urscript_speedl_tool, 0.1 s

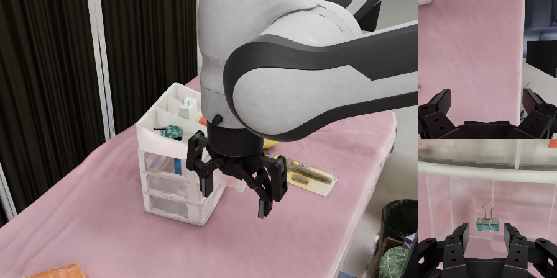R 64 592 784, -3 99 -15, 31 15 94, 42. L 34 451 493, 1 100 1, 86 -1 -51, 85. Camera 760, -1 57 82, 100 1 0

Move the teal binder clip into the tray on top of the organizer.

speedl(in_tool([0.002, 0.004, 0.024, -0.07, -0.02, -0.09]), a=5) # right
rq_move(128) # right
speedl(in_tool([0.000, 0.000, 0.000, 0.00, 0.00, 0.00]), a=5) # left
rq_move(0) # left
